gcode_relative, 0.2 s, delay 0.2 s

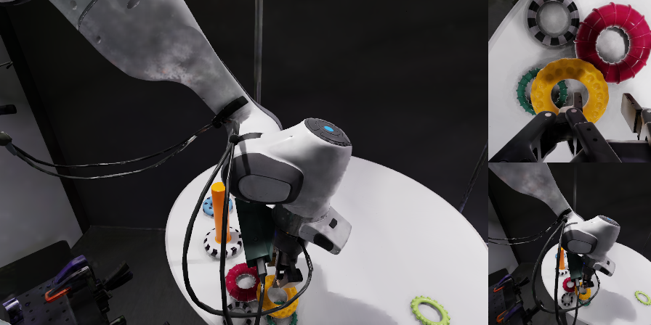R 488 -267 65, -4 19 -98, 58 80 13, 44. Camera 188 -487 535, 61 63 -48, 71 -70 -1

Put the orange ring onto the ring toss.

G91 G1 X-0.2 Y1.1 Z-5.7 A0.0 B0.0 C0.0 S43.7
